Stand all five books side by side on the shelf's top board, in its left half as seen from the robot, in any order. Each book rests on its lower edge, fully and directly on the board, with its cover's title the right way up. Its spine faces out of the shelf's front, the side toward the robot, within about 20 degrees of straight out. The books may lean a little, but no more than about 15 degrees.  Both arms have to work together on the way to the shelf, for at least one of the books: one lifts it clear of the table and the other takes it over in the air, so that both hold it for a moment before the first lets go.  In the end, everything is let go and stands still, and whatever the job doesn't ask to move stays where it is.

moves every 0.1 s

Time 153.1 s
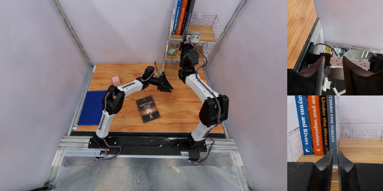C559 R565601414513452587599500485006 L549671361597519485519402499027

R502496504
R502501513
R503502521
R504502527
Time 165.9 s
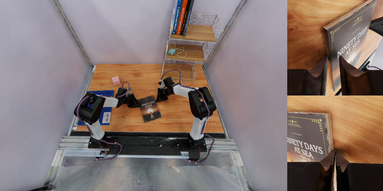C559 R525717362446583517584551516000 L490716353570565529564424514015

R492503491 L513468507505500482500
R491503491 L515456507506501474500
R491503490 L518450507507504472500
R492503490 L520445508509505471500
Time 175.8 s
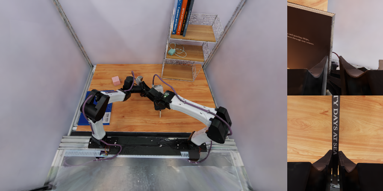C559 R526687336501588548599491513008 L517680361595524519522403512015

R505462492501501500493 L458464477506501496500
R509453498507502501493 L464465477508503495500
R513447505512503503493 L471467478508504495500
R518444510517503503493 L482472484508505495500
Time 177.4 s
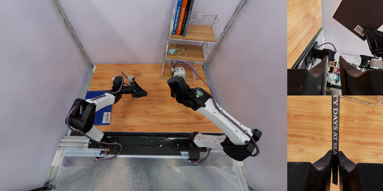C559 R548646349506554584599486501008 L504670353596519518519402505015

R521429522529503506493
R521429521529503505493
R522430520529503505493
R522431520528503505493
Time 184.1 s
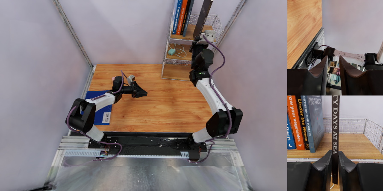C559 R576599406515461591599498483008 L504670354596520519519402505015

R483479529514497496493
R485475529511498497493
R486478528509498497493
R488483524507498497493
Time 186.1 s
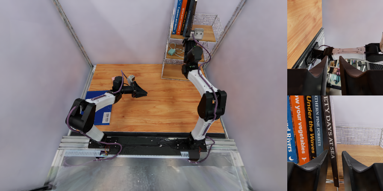C559 R572600423511450586599496485021 L504670354596520519519402505015

R499509497497500500500
R498508491497501500500
R497504477
R495490461
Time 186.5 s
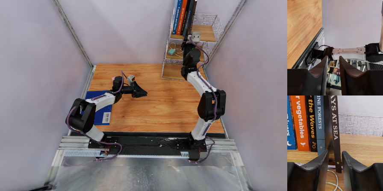C559 R571608424510456589599494486021 L504670354596520519519402505015

R495472450504500501500
R495467450505501502500
R498468462505501502500
R500479474504502502500
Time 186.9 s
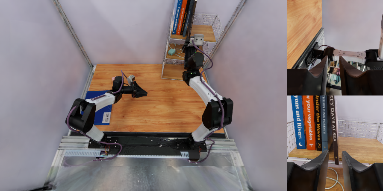C559 R569602411508453588599494487021 L504670354596520519519402505015

R501489486
R501496492
R501493492501501502485
R500491492501501502485
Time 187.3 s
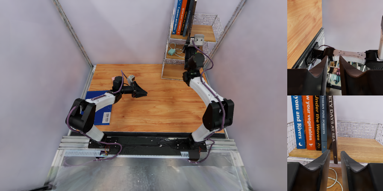C559 R569602410509454588599493487010 L504670354596520519519402505015

R500491492501501502490
R500491492
R500491492
R501491492
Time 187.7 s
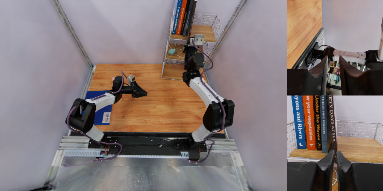C559 R569601409510454588599494486003 L504670354596520519519402505015

R501493495
R502497504
R501502513
R502503525
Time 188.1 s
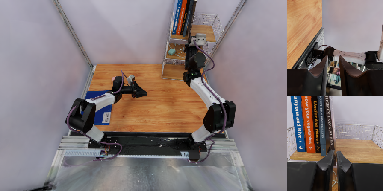C559 R569599408511452587599495485003 L504670354596520519519402505015

R504502533
R505504532
R505508531
R507507528
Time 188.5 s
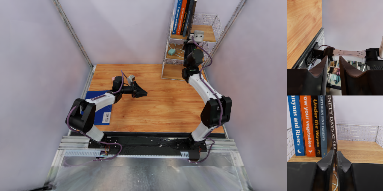C559 R569600414511453588599495485003 L504670354596520519519402505015

R506502527
R506502525
R505505523
R505507523
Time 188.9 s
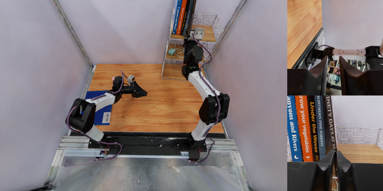C559 R570598418512452587599496484003 L504670354596520519519402505015

R505508523
R504508522
R504508520
R504508520
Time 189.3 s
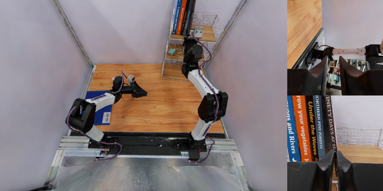C559 R570598421512452587599496484003 L504670354596520519519402505015

R504508518
R504508516
R504508513
R504507512
R504507512
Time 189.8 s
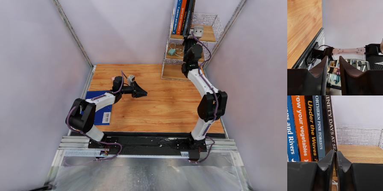C559 R570598422512452587599496484003 L504670354596520519519402505015

R504507512
R504507511
R502507508
R500504504
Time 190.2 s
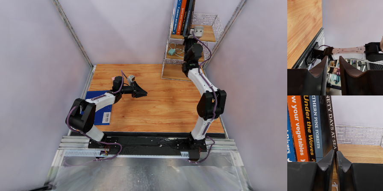C559 R572601425511453588599495485003 L504670354596520519519402505015

hold
R499497499
R500497499
R500497498
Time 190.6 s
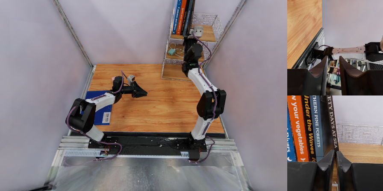C559 R571601426510454588599495486003 L504670354596520519519402505015

R500497498
R500497499
R500497499
R500497499
R500498499
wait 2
R498498485 L500500500500500500540
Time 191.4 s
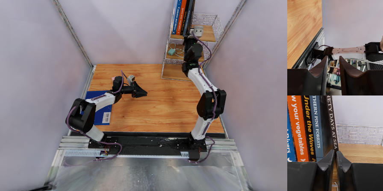C559 R571601426510454588599495486003 L504670354596520519519402505020

R495498471 L500500500500500500540
R493496458501500500540 L500500500500500500540
R493487447502501500540 L500500500500500500532
R490474441505500500540 L500500500500500500527
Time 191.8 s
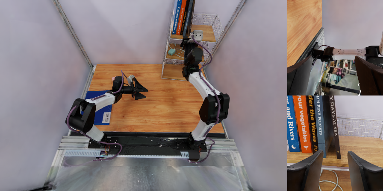C559 R570603418510456589599494487043 L504670354596520519519402505076

R491473440505501500540 L500500500500500500515
R493480444503501500538
R494489452501502500524
R495497464
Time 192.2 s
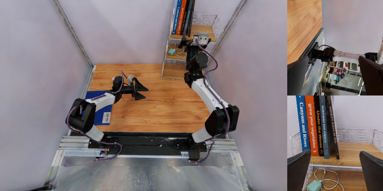C559 R568595403509451587599496487083 L504670354596520519519402505083

R496502471498502499500
R496506477497502498500
R497508479496502498500
R496506480497502498500
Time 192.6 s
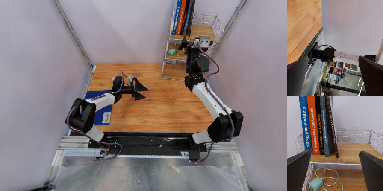C559 R567592395511450586599497486083 L504670354596520519519402505083

R497507482497502498500
R498508486496502498500
R498509488496501498500
R498509488496501498500
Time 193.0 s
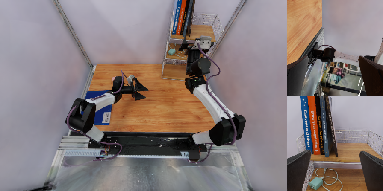C559 R566591392511450586599498486083 L504670354596520519519402505083

R497510487496501498500
R497510487496501498500
R497510490496501498500
R498511494496501498500
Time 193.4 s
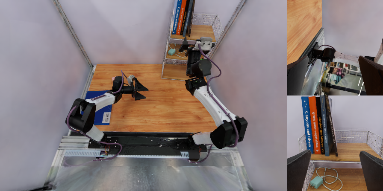C559 R566590389511449586599498486083 L504670354596520519519402505083

R498512496496501498500
R498513497495501497500
R498513497495501497500
R498511497496501498500
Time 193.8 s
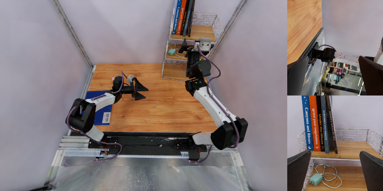C559 R566592389511452587599496485083 L504670354596520519519402505083

R499506498
R500502499
hold
hold
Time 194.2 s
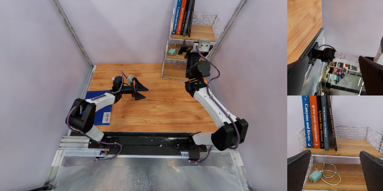C559 R565594388511453587599495485083 L504670354596520519519402505083

hold
hold
hold
hold
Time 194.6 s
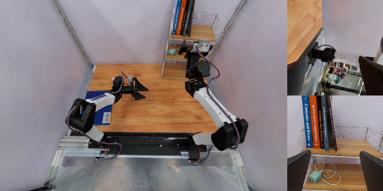C559 R565594388511453588599495485083 L504670354596520519519402505083

hold
hold
hold
hold
